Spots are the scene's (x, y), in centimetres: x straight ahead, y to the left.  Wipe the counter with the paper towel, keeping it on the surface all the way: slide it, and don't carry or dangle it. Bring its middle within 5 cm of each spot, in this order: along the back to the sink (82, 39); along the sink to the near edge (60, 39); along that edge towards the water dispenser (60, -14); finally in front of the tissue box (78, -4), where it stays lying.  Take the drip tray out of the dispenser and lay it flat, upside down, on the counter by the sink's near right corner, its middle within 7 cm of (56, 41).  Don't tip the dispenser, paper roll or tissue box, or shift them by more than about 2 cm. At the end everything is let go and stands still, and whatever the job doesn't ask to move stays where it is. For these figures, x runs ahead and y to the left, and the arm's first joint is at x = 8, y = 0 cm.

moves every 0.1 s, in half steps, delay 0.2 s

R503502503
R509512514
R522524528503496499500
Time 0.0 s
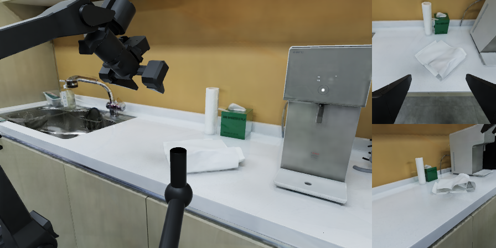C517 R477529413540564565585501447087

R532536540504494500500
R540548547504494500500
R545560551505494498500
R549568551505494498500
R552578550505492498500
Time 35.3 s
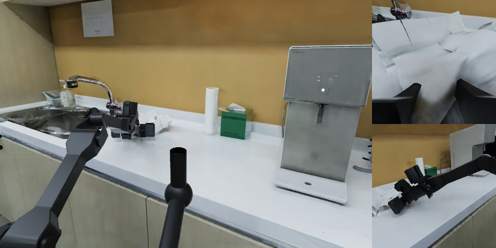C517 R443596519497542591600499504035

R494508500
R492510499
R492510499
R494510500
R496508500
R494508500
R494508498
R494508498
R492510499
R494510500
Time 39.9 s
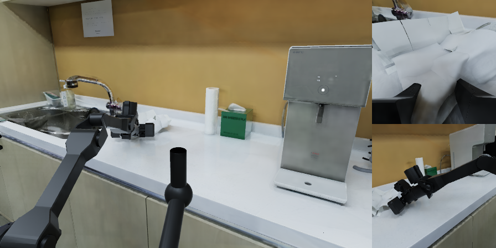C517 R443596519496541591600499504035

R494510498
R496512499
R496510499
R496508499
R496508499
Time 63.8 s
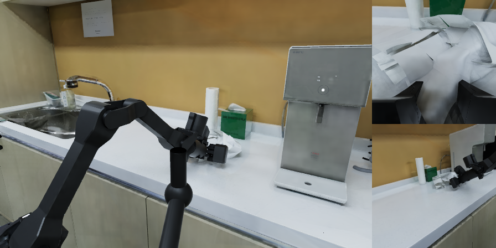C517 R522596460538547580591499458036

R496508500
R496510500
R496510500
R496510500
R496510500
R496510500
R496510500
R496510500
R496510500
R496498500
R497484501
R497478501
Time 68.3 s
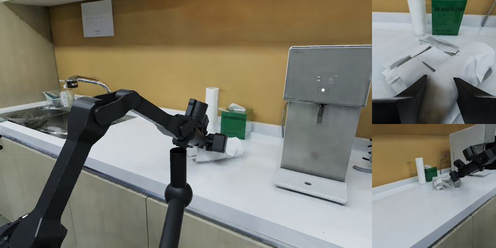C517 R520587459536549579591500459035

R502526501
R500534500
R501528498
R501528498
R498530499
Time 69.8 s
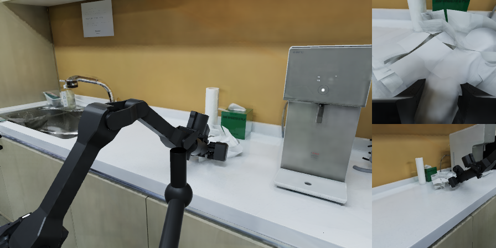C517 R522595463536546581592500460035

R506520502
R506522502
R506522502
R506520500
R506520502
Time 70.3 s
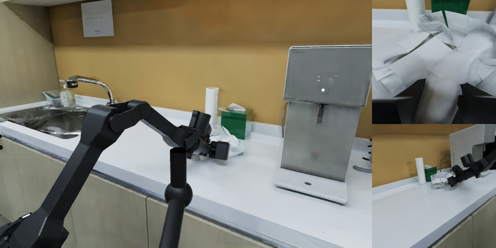C517 R523595465536546581592500460035

R506520500
R506520502
R506520500
R506520502
R504520500
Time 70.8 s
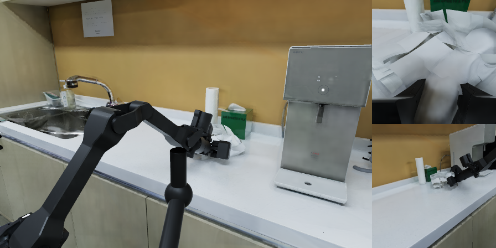C517 R525595466535546581592500460035

R503524497
R501522496
R500520496
R500522496
R498522495
R500522494
R500524494
R500520496
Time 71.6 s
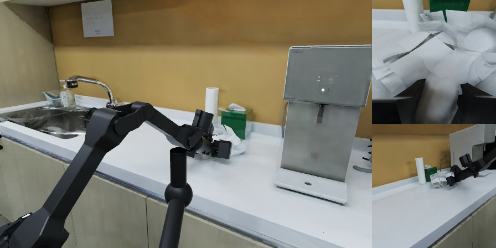C517 R526595467535546581592500460035

R500522496
R500524494
R500520496
R500520496
R500522494
R500522496
R500508496
R500498496
R500490496
R498482493
R496484488
R494482487
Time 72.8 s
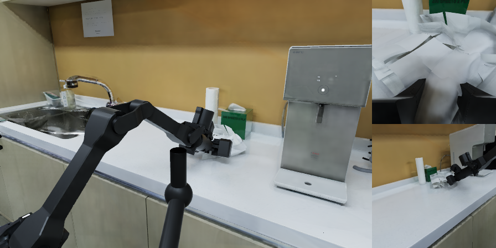C517 R525593466535548580591500460035

R495480490
R495478490
R497482492
R497480490500502500535
R494480487500500500535
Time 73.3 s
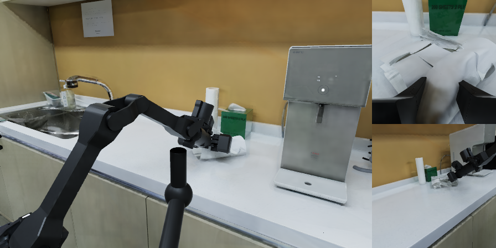C517 R525588464535550579591501459035

R494476487500500500521
R494474487
R492476486
R494478487
R496490494
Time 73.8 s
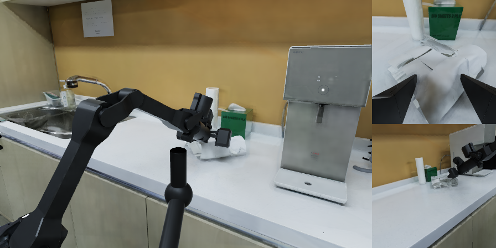C517 R523582461536549579591501459069

hold
hold
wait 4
R520502488500504500500
R572502457500514500500
R635506411499528502500
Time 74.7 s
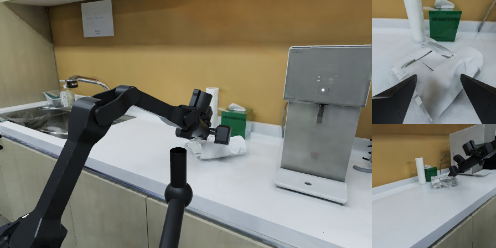C517 R523580459536549579591501458069

R681506364499540502500
R695510327497546501500
R686512306498548499500
R658510306500544500500
R618510331500534500500
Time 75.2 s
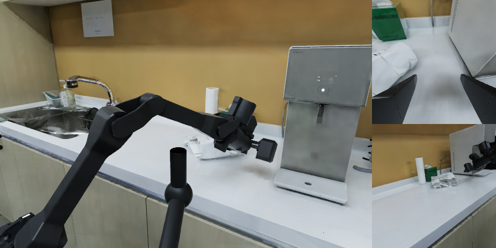C517 R561582429557551565575501434069

R570504392500522500500
R525502458500508500500
R504500495
hold
hold
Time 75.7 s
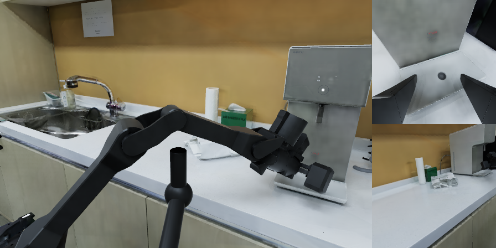C517 R582584400569551551559501419069

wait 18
R509502504
R521506506503500499500
R525510507503500497500
R521510508
R519510507
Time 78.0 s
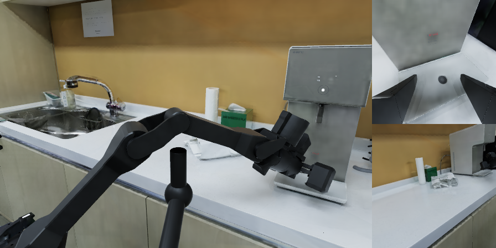C517 R584585401569550552560501420069

R516512504501500498500
R514512503
R513512505
R511508504503502499500
R509506505
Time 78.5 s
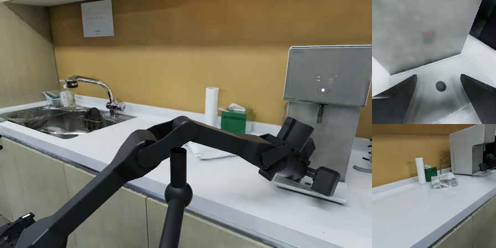C517 R588588403570548552560500420070

R507510503
R506508502
R504506500
R503510499
R504508501
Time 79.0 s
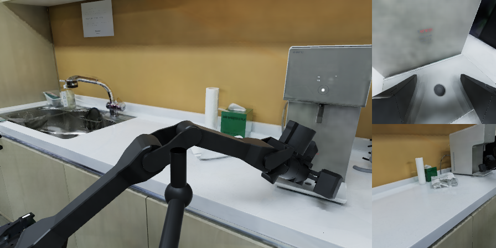C517 R590590403571547552559501419070

R504510501
R502508501
R502512501
R502514501500500500500
R502514501
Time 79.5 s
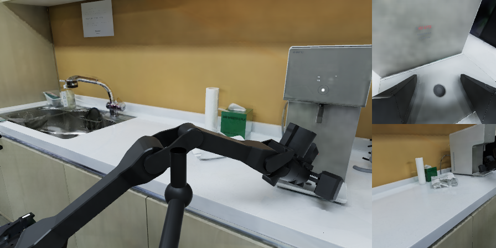C517 R591591404571547552559501419070

R502516501
R502516501
R502518501
R500518500
R498514499
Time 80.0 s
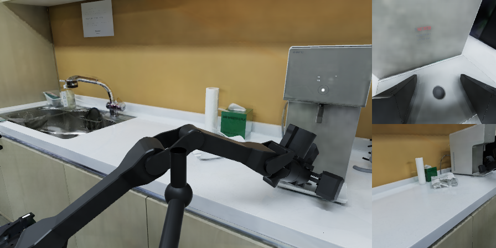C517 R592591404572545553559500419070

R498516499
R498518499
R498514499
R498516499
R498514499
R498514499
R498512499
R498514499
R498514499
R498512499
R498514499
R498512499
R493512491
R486508480
R489510485
R491508486
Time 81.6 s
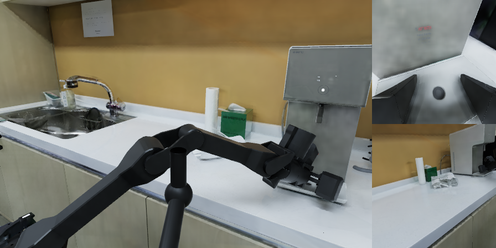C517 R591591403572545553559500419070

R489512483
R488512480499502502500
R489510479
R488510480499504502500
R489510479
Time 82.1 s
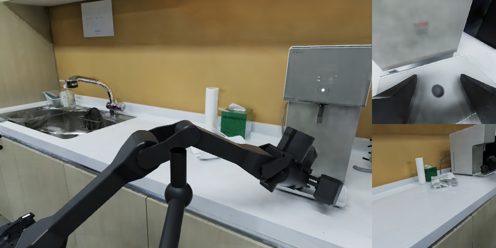C517 R589591400572545553559500420070

R489510479
R489512479499504502500
R486510480501506503500
R486514480501508503500
R486510480499508502500
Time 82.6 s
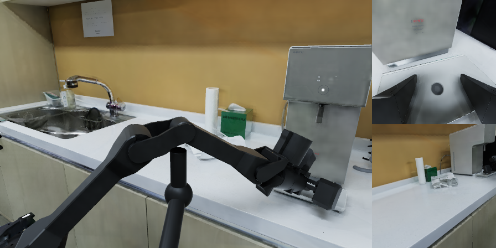C517 R586591395574544551557500418070

R486510480499508502500
R486510480499508504500
R486512480499508504500
R486510482499506502500
R486512480501508503500
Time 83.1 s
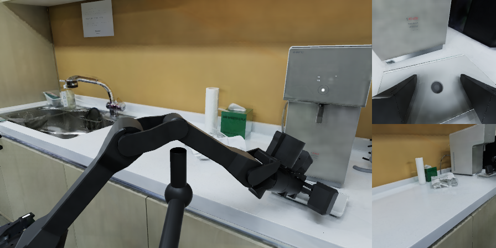C517 R583591391577544547552500415070

R487512478501508503500
R487512478499508504500
R484512479499508504500
R486512480499508502500
R484512479499508502500
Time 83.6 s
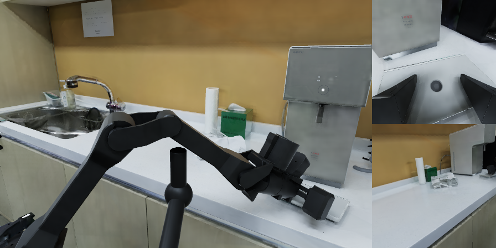C517 R580591386579544542547500412070

R487510478499508502500
R484514479500508504500
R486510480500508504500
R486512480499508504500
R486512480499508502500
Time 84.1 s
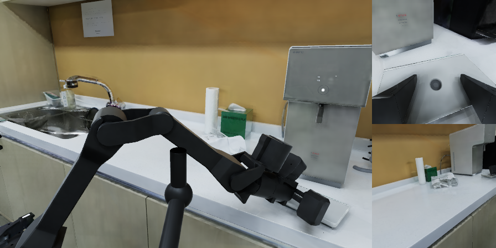C517 R577591382582543537541500409070

R485514477499508502500
R484514479499508504500
R486510480499508504500
R486512480499508504500
R484512479501508503500
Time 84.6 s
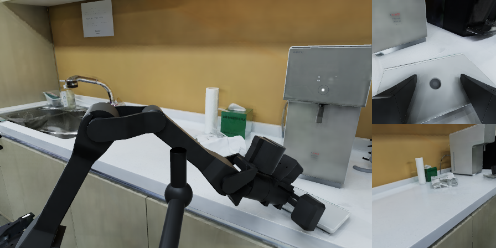C517 R574591378584543532536499407070

R484512479501508503500
R491514486
R491512490499504504500
R489512485499506504500
R489510485
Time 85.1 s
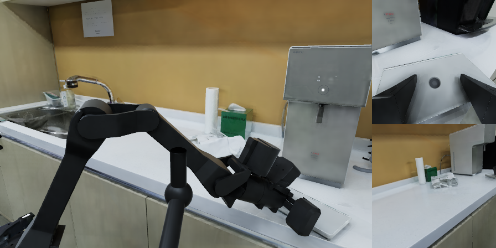C517 R571591374586543528531499405070

R490514488499504504500
R490512488499504502500
R490512488
R492512488499504504500
R493510491499504504500
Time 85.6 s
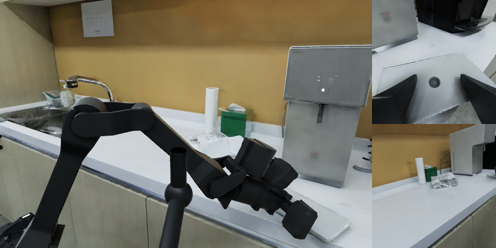C517 R569591371587543525528500404070

R494512489499504504500
R491514490499504504500
R492510488
R491510490499504502500
R495514492
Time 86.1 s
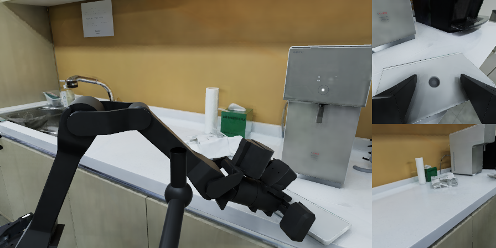C517 R568591370587543522525500403070

R495514492
R494512489500504504500
R491512490
R492512488499504504500
R492512488
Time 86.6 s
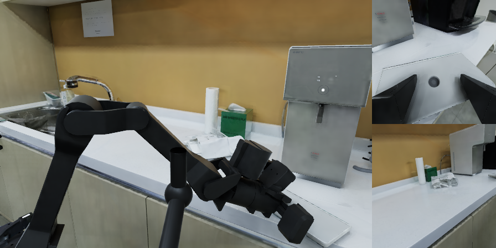C517 R567591368588543521523500403070

R494512493
R495512496
R497512497
R496512499
R497512497
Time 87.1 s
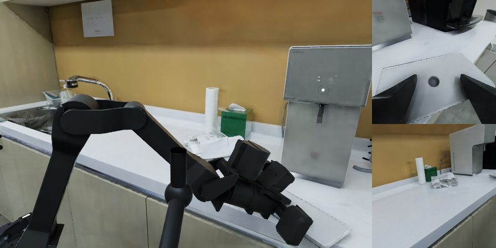C517 R566591367588543520522500402070

R497512497
R497512497
R497512497
R497512497
R497512497
R496512499
R497512497
R497512497
R497500497
R497488497
R497482497
R499476497
R500472500
R491474495510504495500
R483480487520508493500
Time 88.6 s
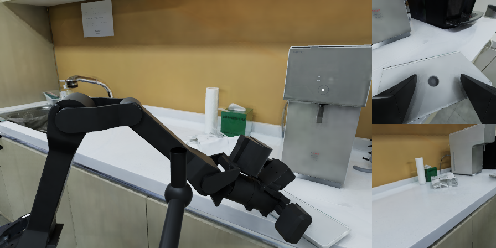C517 R565589366586547519521500402070

R479484483524510492500
R479484483524508492500
R479486483528508494500
R483488487524506494500
R487488484526506493506
